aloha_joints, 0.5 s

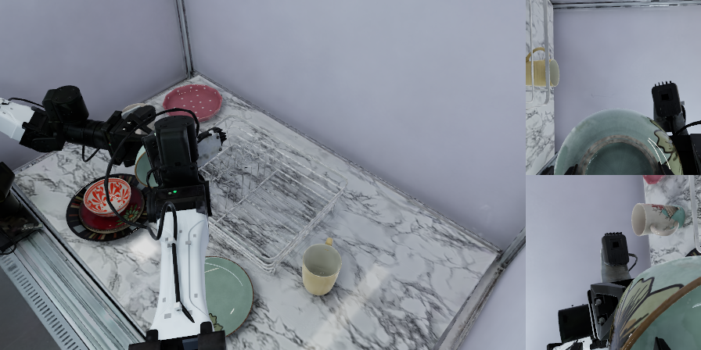R joints 51 86 78 -10 -16 85, 256 2 337, 34 89 -31, -11 -29 -95, 42. L joints -45 79 41 38 18 -91, 272 63 281, 47 -88 0, 0 0 100, 50. Camera -30 -529 865, 50 46 -73, 68 -73 0
[-0.777, 1.373, 0.709, 0.659, 0.310, -1.582, 0.53, 0.895, 1.508, 1.353, -0.175, -0.285, 1.475, 0.45]

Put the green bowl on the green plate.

[-0.775, 1.372, 0.712, 0.663, 0.314, -1.573, 0.07, 0.895, 1.510, 1.353, -0.175, -0.285, 1.480, 0.00]
